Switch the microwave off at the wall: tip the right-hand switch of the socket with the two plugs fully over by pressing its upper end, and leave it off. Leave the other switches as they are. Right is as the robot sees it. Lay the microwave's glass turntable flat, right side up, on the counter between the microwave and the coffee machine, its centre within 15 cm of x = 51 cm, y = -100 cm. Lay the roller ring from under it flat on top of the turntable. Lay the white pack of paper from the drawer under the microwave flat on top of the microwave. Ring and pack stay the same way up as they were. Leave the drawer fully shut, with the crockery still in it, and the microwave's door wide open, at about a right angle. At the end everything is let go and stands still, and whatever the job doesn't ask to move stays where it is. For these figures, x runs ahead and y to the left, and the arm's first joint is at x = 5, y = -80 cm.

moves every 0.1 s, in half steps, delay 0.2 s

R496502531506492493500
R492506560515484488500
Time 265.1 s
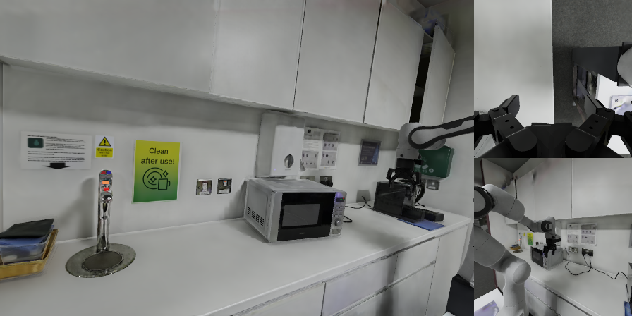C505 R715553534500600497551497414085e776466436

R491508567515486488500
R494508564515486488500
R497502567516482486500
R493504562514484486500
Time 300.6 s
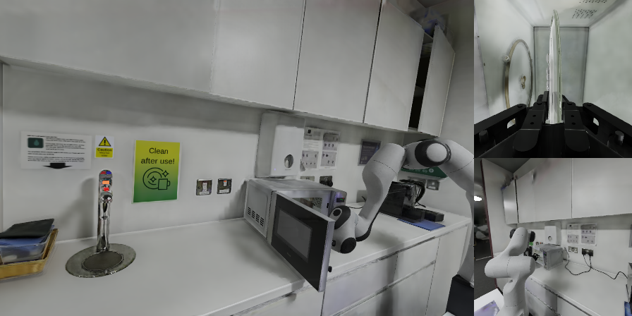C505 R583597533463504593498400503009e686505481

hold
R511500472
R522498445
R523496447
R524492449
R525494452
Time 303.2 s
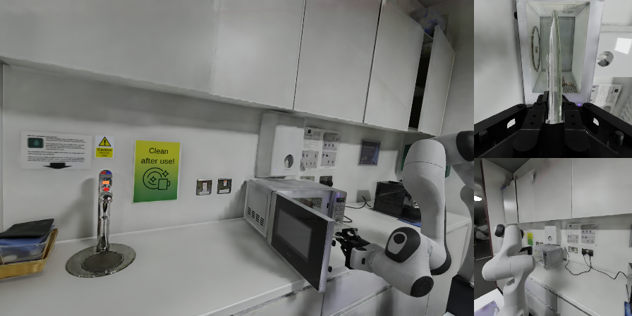C505 R616594475477504597499400503009e689498456

R546496487503514501491
R560496495503518501491
R577496489502522499491
R572496493500518500491
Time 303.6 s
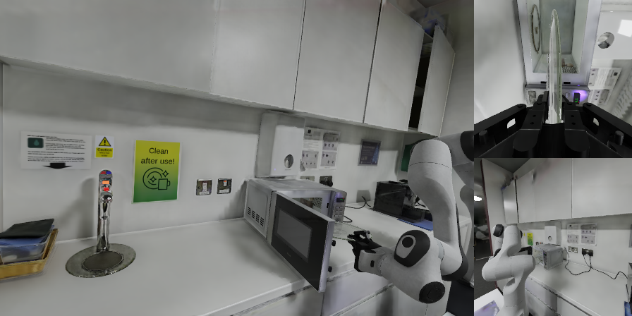C505 R626594471488504599499400504009e689498454

R572494510501518502491
R572496523501518502491
R569496526502516499491
R570496528502514499491
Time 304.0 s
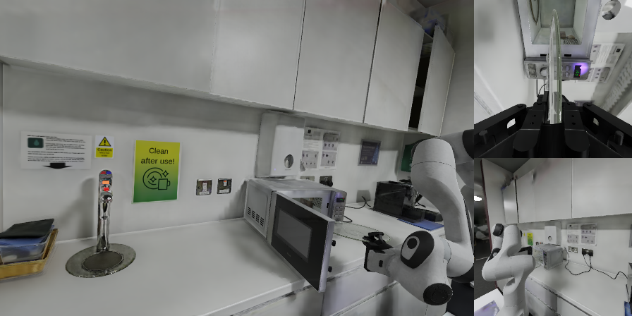C505 R641594471502504600500400504009e690497454

R569494532502514499491
R547496523500510500491
R543498525500510500491
R551498530501510502491
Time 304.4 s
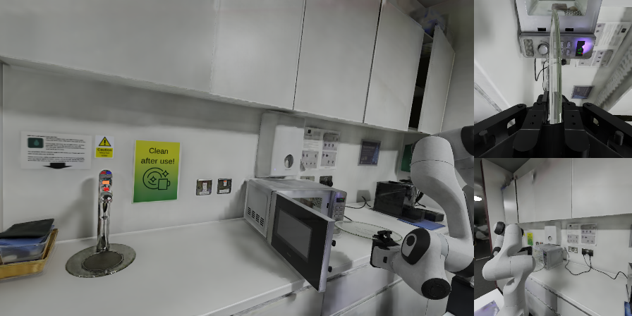C505 R654593477513503599500400503009e692493457

R573498542501514502491e519474512
R547498530500508500491
R537498527500508500491
R542498534502508499491
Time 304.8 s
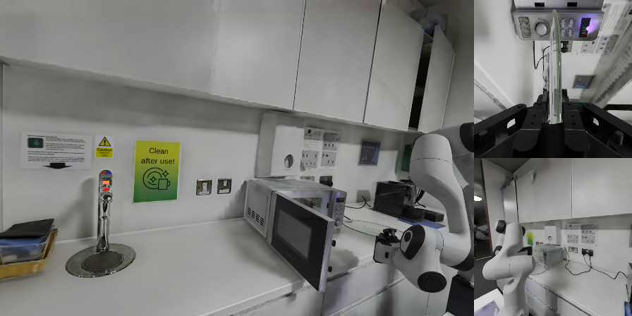C505 R664594484521504598501400504009e694490460

R564500553502512499491
R542500538500506500491
R533498533500504500491
R535498536501504502491
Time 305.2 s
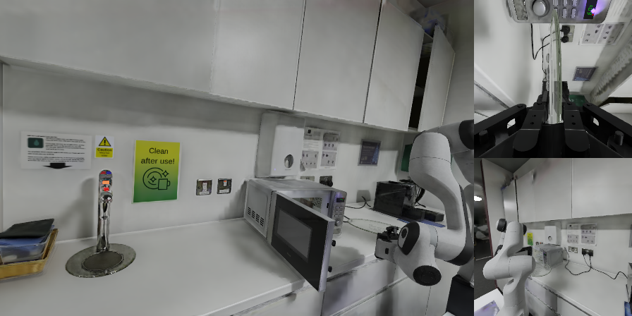C505 R673594491527504596500400504009e696487463

R554500559500508500491
R537502544
R525500540
R528500541503500501491
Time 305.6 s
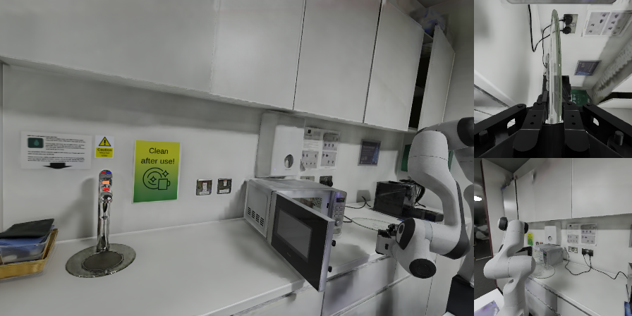C505 R681594500531505595501400505009e699484467

R547502564502504499491
R534504552
R525502544500502500491
R528500543501502502491
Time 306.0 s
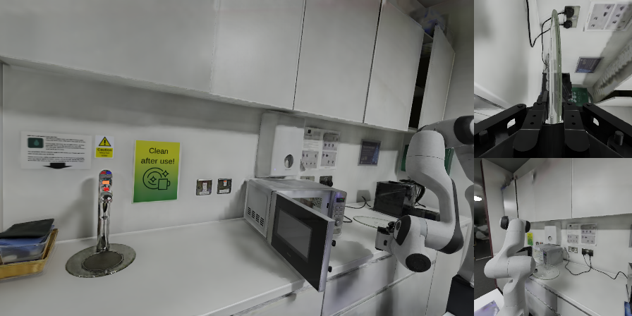C505 R687595509533504594501400504009e702482471

R544500563501504502491
R533502550
R527502544500502500491
R528500543500502500491
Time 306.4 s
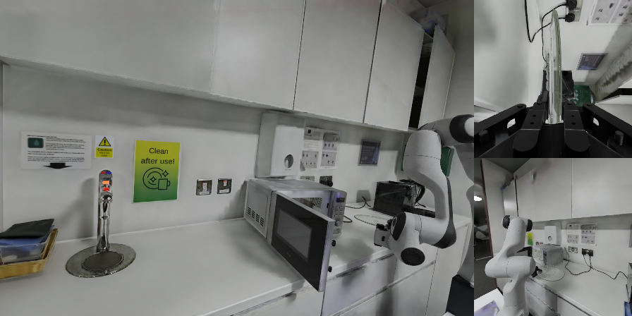C505 R693596520535505593502400505009e704480475

R544502563500504500491
R535502549
R528502543500502500491
R528500543500502500491
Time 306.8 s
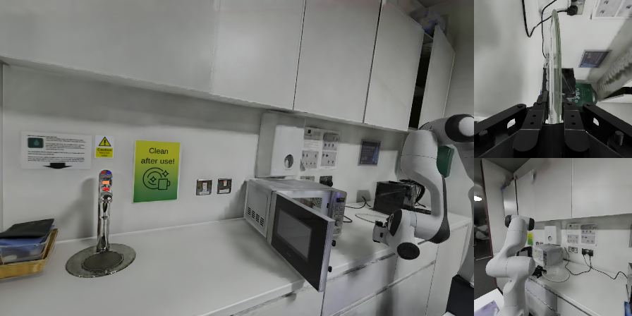C505 R699597530537506593502400505009e707479479

R542502563500504500491
R535504549
R528502543500502500491
R528500543502502499491
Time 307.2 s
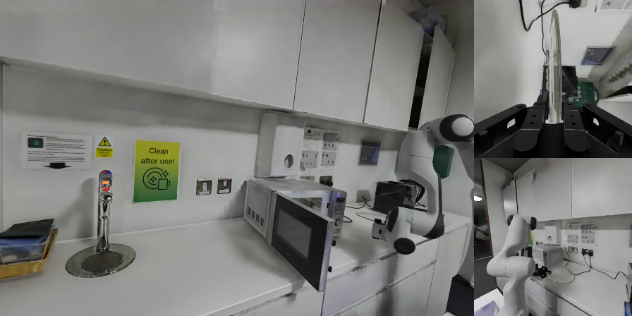C505 R706598540540506592502400506009e709478484

R544502563502506499491
R534504547
R528504541
R527502544500500500491
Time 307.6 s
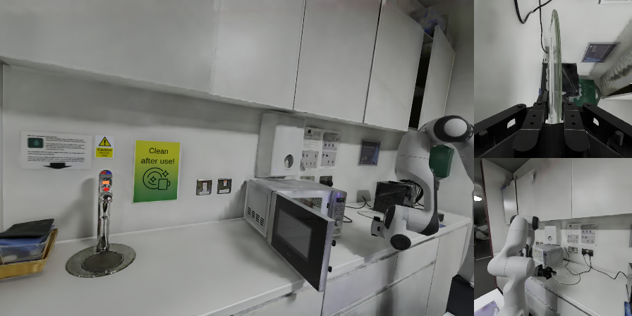C505 R712598550542506590502400505009e711478488

R544504563500504500491
R537504548
R526504542500502500491
R523504540500502500491
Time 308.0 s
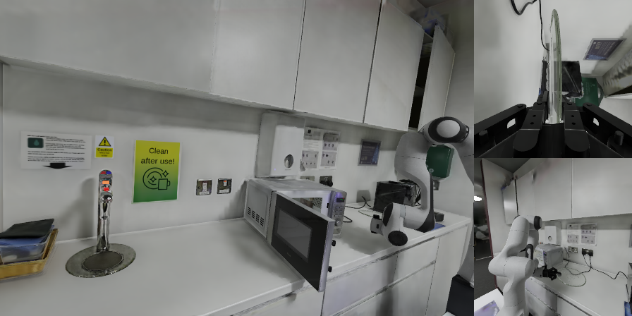C505 R717599558544506590502400506009e713478492

R537506555498504501491
R533506543
R520510527496502501491
R513514517496502501491
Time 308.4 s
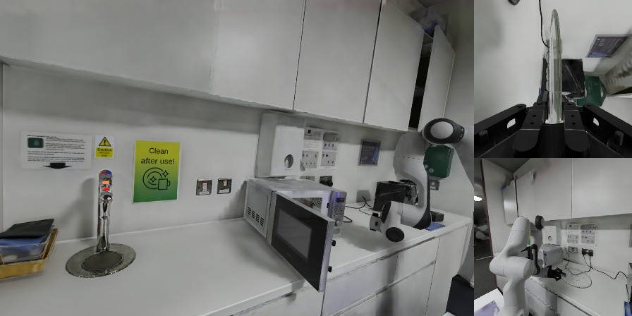C505 R724600569546508589503400507009e715479497

R516516522494502502491
R518512521496502501491
R510512511495500504491
R505512502495500504491
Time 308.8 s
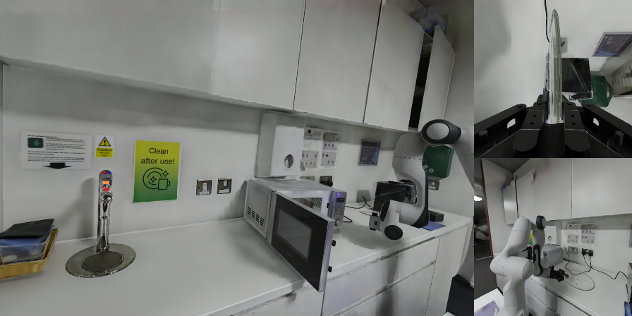C505 R727603574547511588505401510009e717479500

R504514501493500505491
R510512503
R508512504494500502491
R507512502494500502491
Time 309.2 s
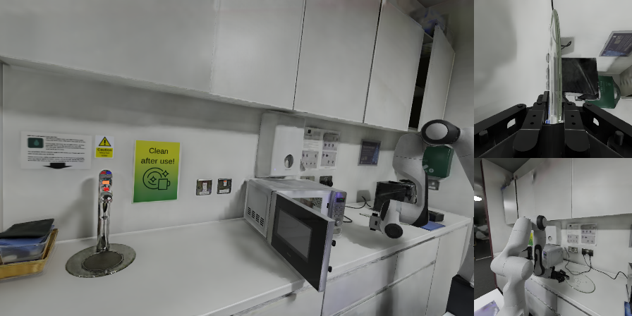C505 R727606574546516587508401514009e718479501

R505508502
R505498502
R503496501
R504496499
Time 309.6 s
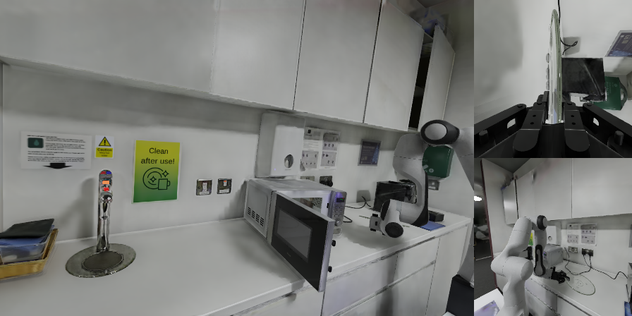C505 R728608575546520587509402518009e719479502

R504498499
R504498499
R504498499
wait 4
R501510502491500505520
R502520506481500511520
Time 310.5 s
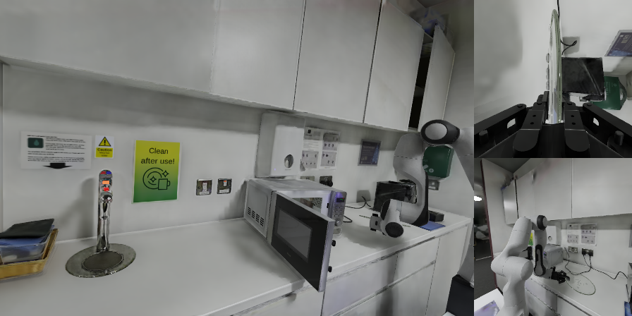C505 R728608575546519587509402517009e719479502

R501526504473500514520
R501528497473500514511
R496530489475500513500
R492530484475500513500
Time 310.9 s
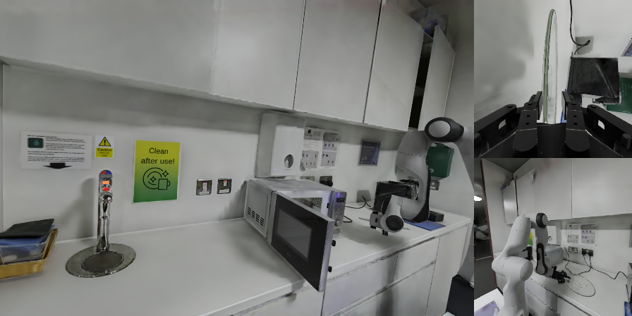C505 R728611576544533583516406529028e724476501

R487518477482500509500
R481512466489498504500
R477508455494498502500
R474508452494500502500
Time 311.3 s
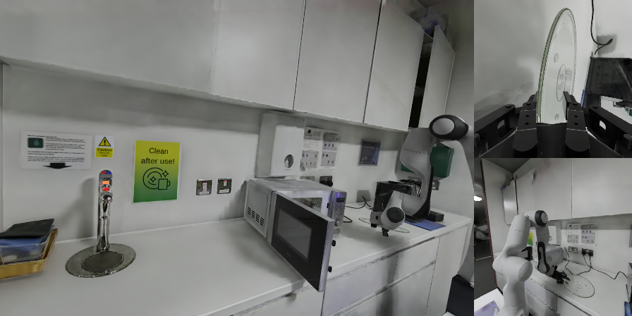C505 R727615573542546578522411541029e728473500

R479500459495502504500
R479500461494502502500
R488500473
R485478471492500503500
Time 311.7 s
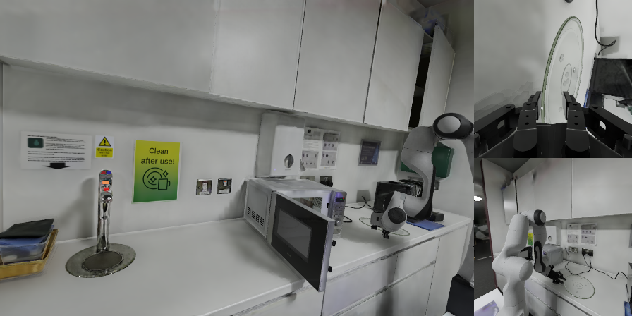C505 R722615564541548577523413543029e728471496

R483458464489500506500
R485464469491500505500
R496492484
R501520497
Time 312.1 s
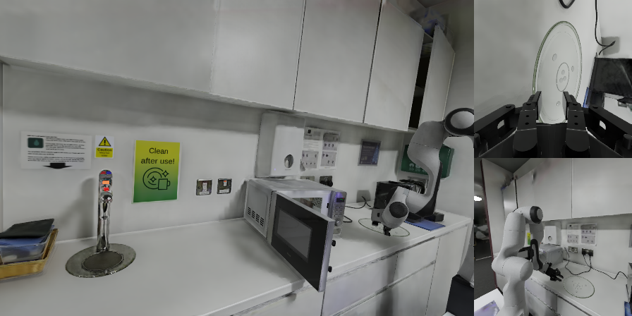C505 R719608559540551576524414545029e732467490

R496516499
R493506498
R496508495
R499506498
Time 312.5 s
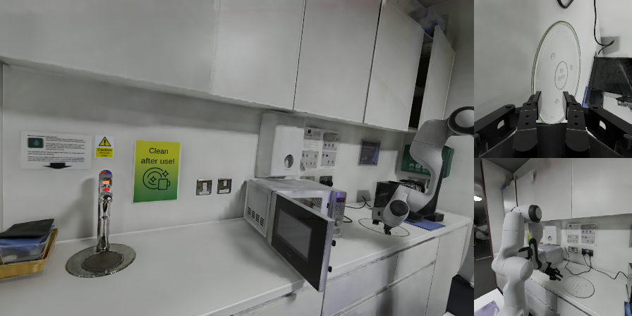C505 R720608558540552576524414545029e734466488

R498504501
hold
hold
hold
